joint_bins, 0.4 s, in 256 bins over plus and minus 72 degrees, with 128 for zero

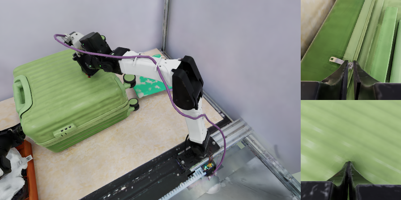R joints 33 110 103 -17 3 -1, 490 -2 269, 78 46 -42, 51 -86 2, 0. L joints 16 99 39 40 26 -81, 448 323 128, 93 -19 -33, 32 -6 95, 7. Camera -114 3 753, 52 -29 -80, -49 -87 0

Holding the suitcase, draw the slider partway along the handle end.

127 129 137 120 128 128 0 134 135 137 129 140 129 50
